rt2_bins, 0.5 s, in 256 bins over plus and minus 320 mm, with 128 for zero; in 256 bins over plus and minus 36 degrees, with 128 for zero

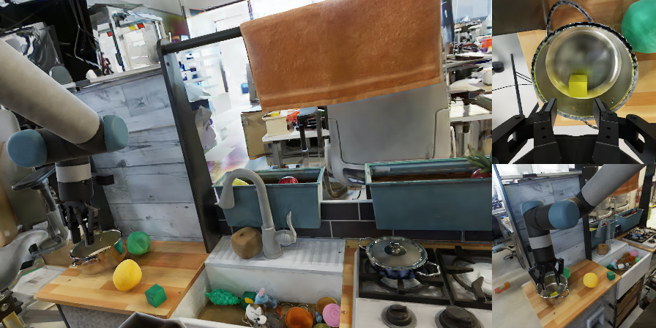R 629 421 93, -20 9 -98, -8 -99 -7, 44. Camera 179 -294 428, 86 41 -30, 37 -91 -19

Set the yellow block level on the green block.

0 128 128 121 129 127 128 122
